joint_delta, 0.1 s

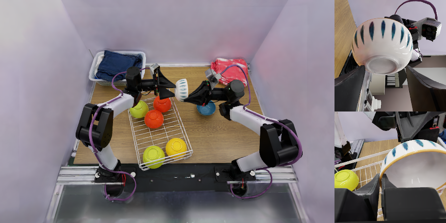R joints 16 87 47 58 -74 25, 287 -50 269, -1 100 9, 99 2 -15, 5. L joints -19 103 65 38 67 -88, 342 11 263, 8 -100 0, -3 -1 100, 68. Camera -112 45 855, 49 -1 -87, -1 -100 0

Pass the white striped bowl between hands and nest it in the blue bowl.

R494453547219517305495 L523475532300534620501
